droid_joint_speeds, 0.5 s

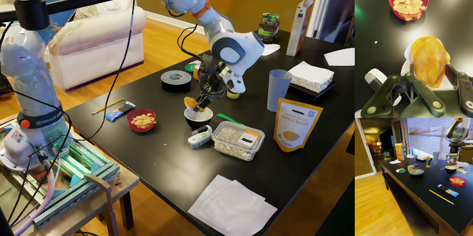R joints -36 43 3 -94 15 107 20, 487 -239 104, -26 50 -83, 87 49 2, 59. Camera -312 -816 716, 63 53 -57, 65 -76 0

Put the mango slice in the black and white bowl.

[0.00, -0.01, 0.00, -0.01, 0.00, 0.01, 0.00, 0.78]
